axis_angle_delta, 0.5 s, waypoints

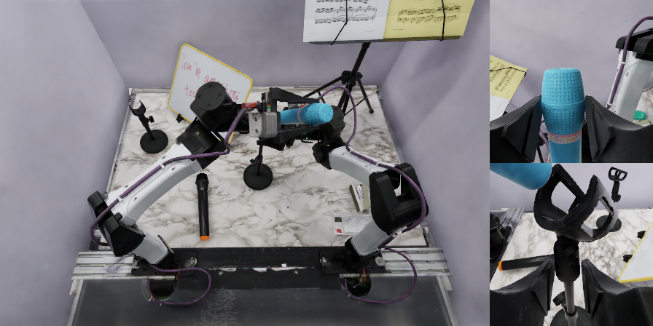R 317 -13 268, 0 100 9, 100 0 -2, 29. L 201 -103 506, -14 -96 23, -79 -3 -62, 46. Camera -165 35 949, 50 0 -87, -1 -100 -1

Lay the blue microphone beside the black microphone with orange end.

right position: -0.5 -0.1 -3.0; rotation: -0.38 0.92 0.13 7.5; gripper: 0.0
left position: -0.8 3.1 -4.5; rotation: 0.08 0.66 0.74 10.5; gripper: 0.0
